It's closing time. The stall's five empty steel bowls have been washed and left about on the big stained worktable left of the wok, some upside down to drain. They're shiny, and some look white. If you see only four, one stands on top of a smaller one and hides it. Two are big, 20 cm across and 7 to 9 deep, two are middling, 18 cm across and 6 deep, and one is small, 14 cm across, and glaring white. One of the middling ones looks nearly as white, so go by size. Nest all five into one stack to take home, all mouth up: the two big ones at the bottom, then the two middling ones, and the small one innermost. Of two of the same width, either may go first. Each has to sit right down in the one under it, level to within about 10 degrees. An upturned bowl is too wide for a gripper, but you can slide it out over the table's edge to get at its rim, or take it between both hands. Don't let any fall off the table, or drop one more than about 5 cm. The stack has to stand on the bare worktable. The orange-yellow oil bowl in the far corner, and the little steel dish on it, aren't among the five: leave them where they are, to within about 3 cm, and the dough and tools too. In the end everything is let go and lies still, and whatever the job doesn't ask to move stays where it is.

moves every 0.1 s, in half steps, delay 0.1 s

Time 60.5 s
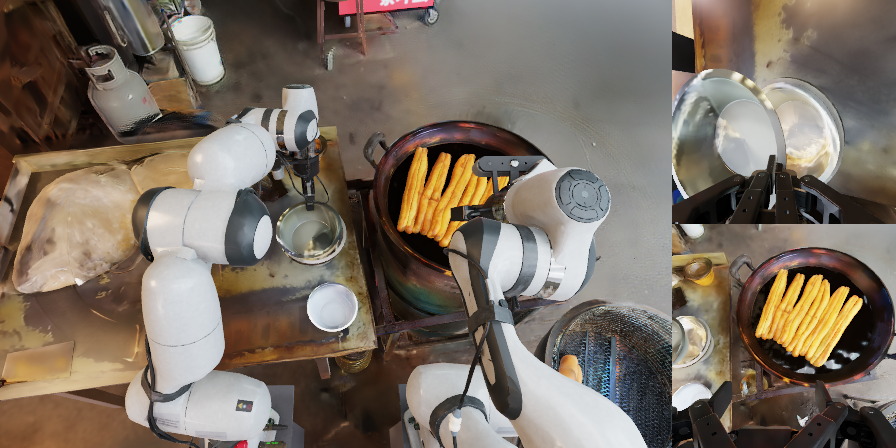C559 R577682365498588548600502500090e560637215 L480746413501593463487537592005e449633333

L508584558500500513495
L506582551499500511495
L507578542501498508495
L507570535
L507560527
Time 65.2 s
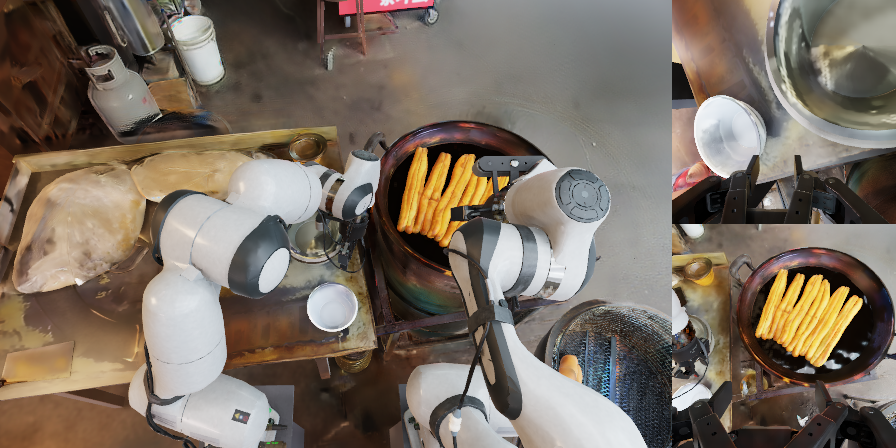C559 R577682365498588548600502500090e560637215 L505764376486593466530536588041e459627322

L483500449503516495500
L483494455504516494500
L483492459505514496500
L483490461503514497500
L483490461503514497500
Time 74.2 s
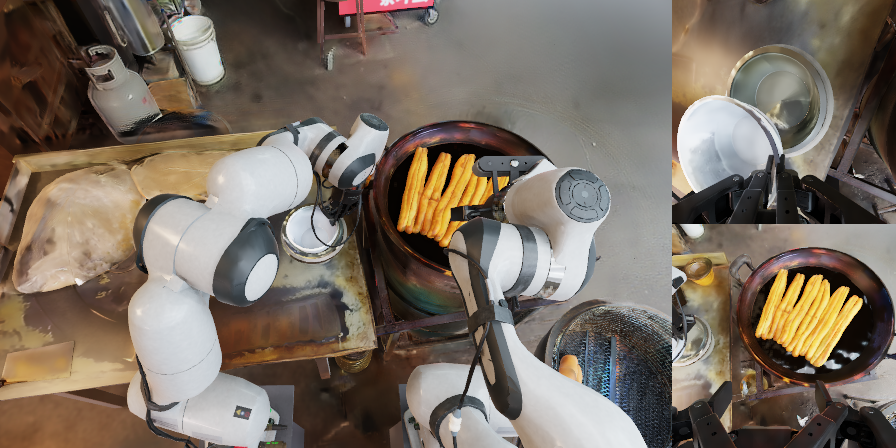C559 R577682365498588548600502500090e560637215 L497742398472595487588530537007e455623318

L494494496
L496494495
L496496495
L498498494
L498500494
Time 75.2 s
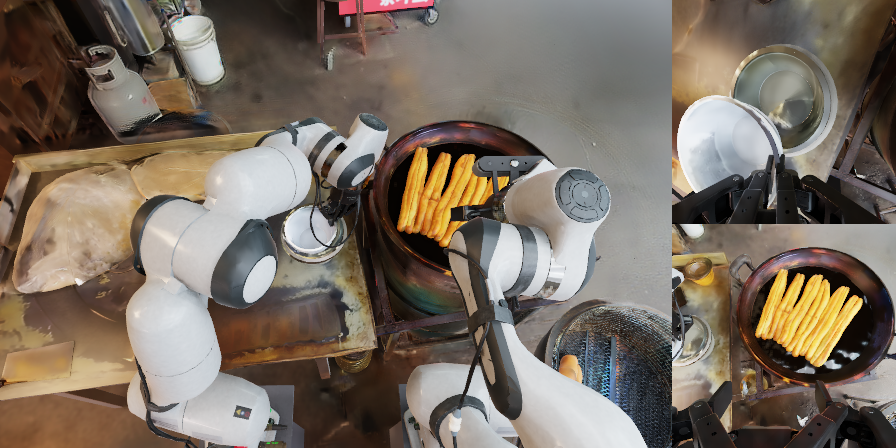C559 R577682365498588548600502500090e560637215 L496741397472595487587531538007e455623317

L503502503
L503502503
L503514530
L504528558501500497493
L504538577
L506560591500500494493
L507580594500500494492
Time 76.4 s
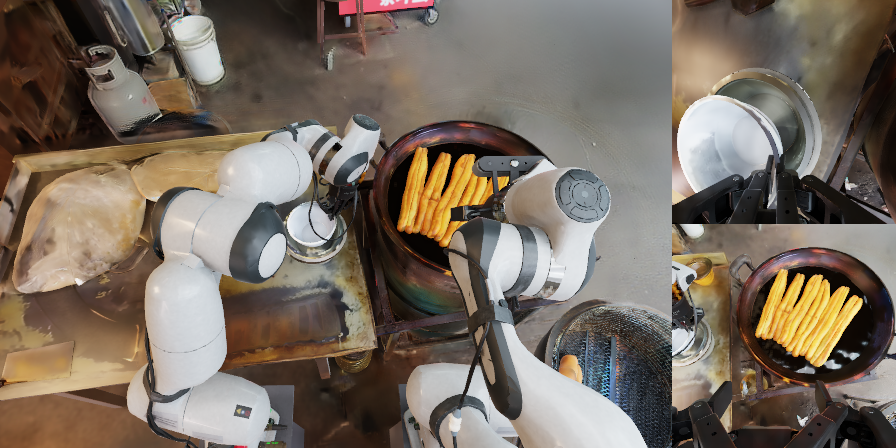C559 R577682365498588548600502500090e560637215 L495754410475596488587528540007e456631328

L506546525
L505528523
L504516524
L504514524
L503514522
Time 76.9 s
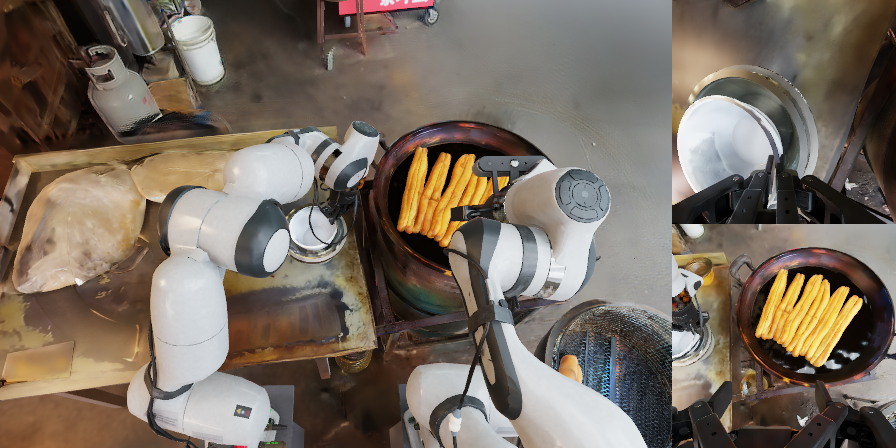C559 R577682365498588548600502500090e560637215 L496760410475596487588528539007e457634331

L502514520
L504516518500504500515
L504514513500504500515
L504510507500504500515
L505504503500502500506
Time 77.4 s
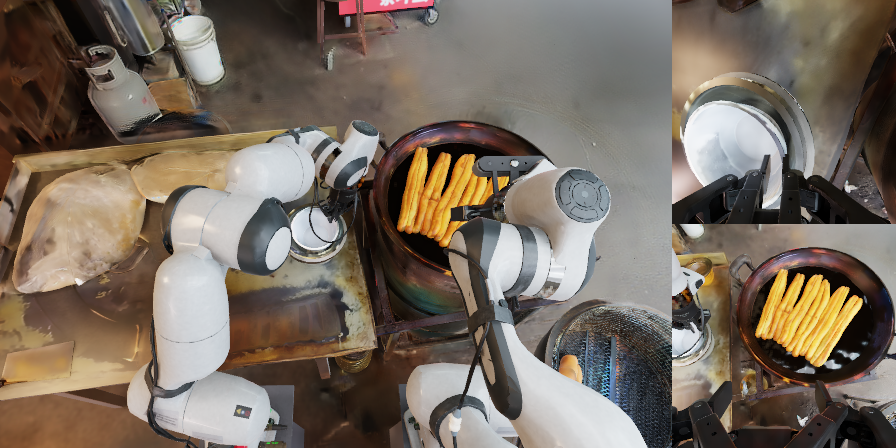C559 R577682365498588548600502500090e560637215 L496761412475596488588528539017e457635332

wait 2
L499498496
L497500497
L497500497
L499500496
L499500496
L508460499
L518420503
L523382501
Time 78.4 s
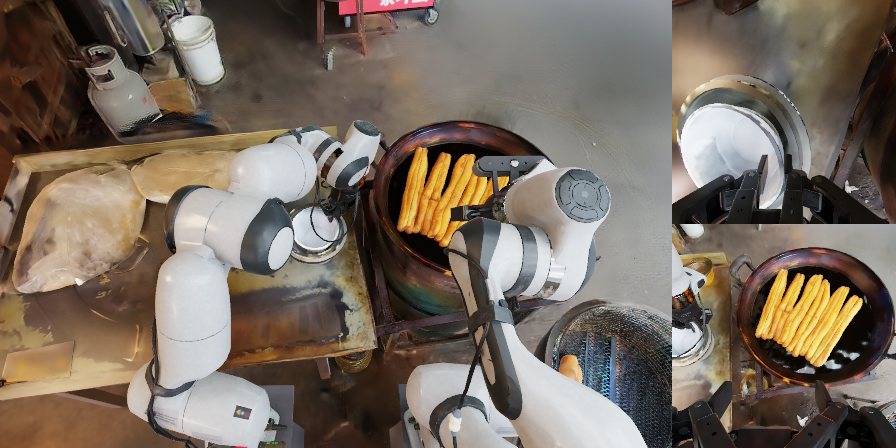C559 R577682365498588548600502500090e560637215 L497761414475596489588528538022e458636332

L525356492
L526350471
L526356452495498497500
L529370428493498498540
L533380412493498498540
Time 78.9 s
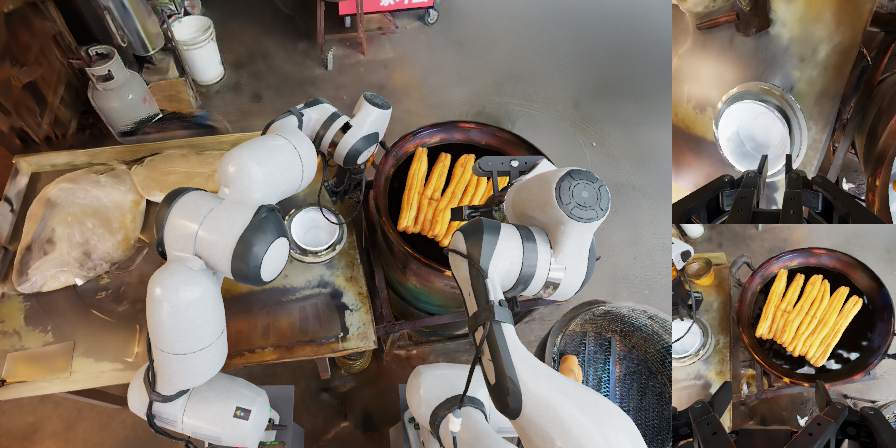C559 R577682365498588548600502500090e560637215 L500737414473596491588528538022e458630326

L524418425493498498540
L515454441495498497540
L503484457495496497539
L498500467492494496526
L499502471492494496513
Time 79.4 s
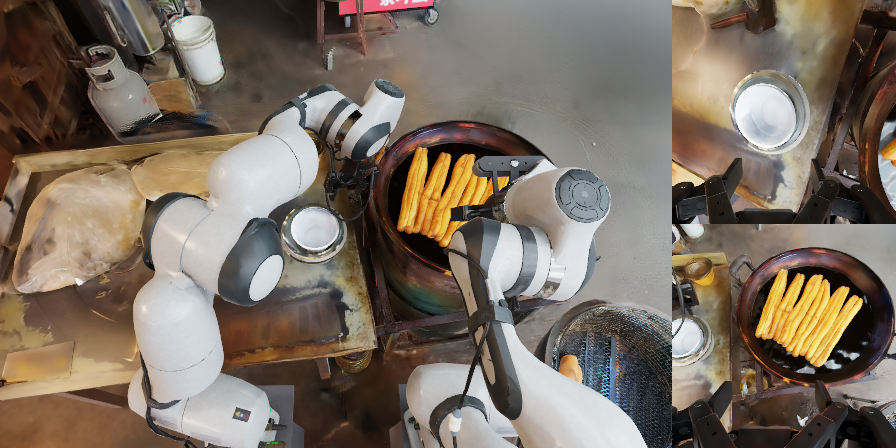C559 R577682365498588548600502500090e560637215 L504725408473596492589528536076e457624319

L498500475494494496500
L496496482495494497500
L496494487
L497492490
L500494494
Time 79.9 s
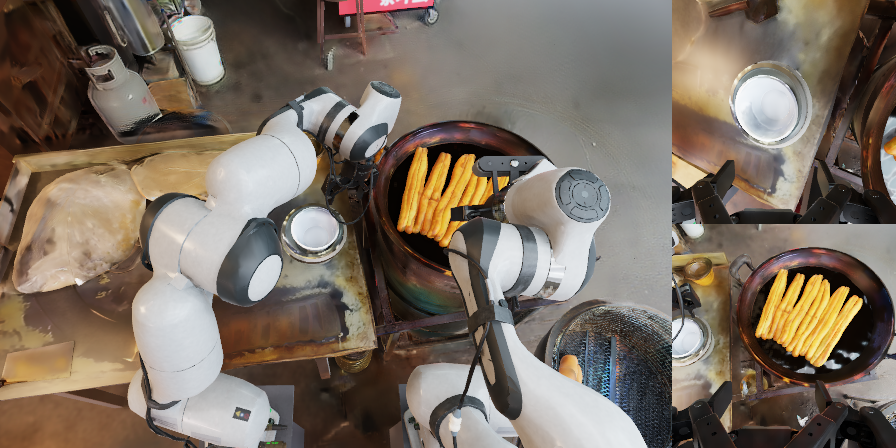C559 R577682365498588548600502500090e560637215 L504726405475596488588528538089e457624318

L501496496
hold
hold
hold
hold
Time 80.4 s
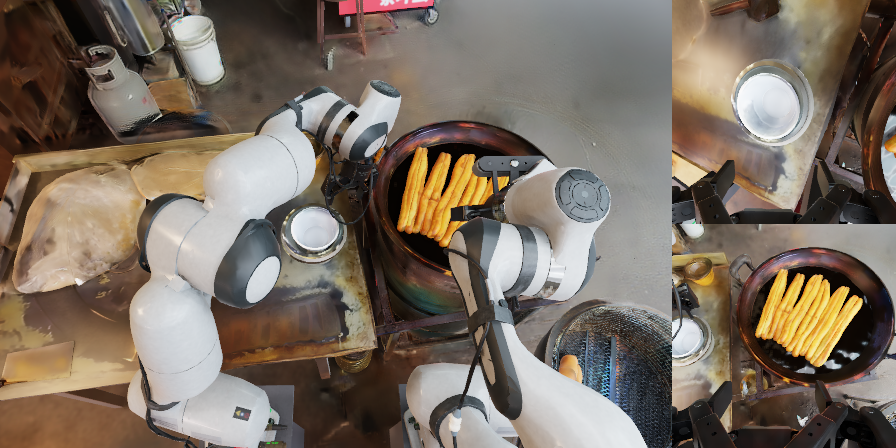C559 R577682365498588548600502500090e560637215 L504725404475596488588528538089e456623318

hold
hold
hold
hold
hold
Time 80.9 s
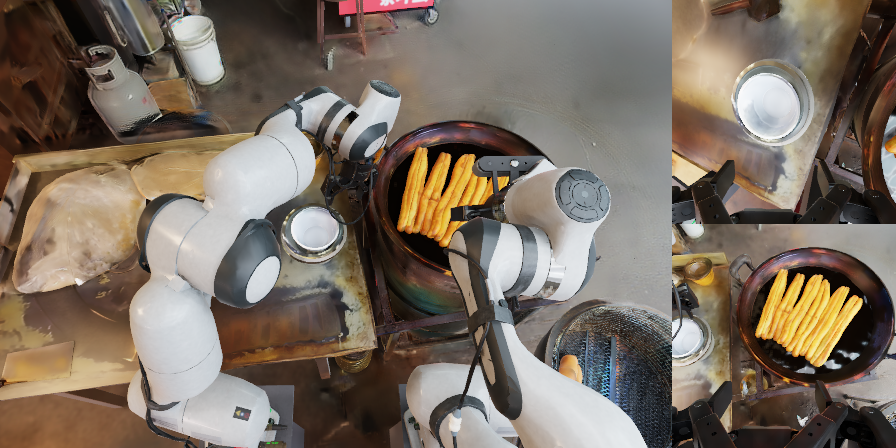C559 R577682365498588548600502500090e560637215 L504725404475596488588528538089e456623318

hold
hold
hold
hold
hold
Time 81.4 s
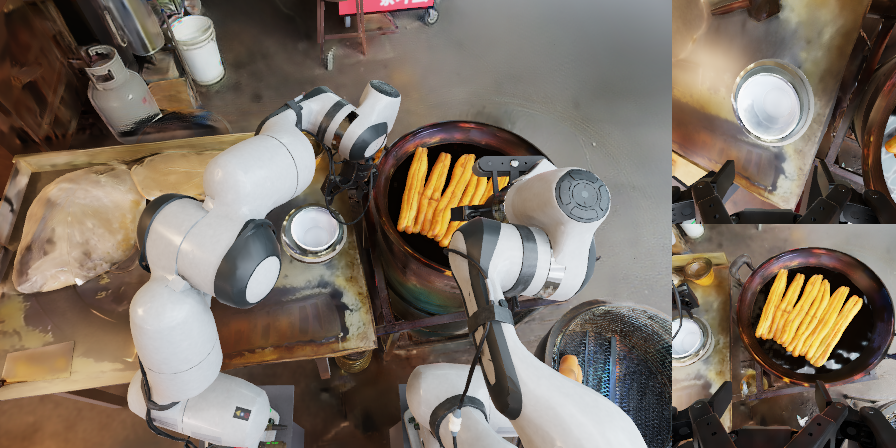C559 R577682365498588548600502500090e560637215 L504725404475596488588528538089e456623318

done
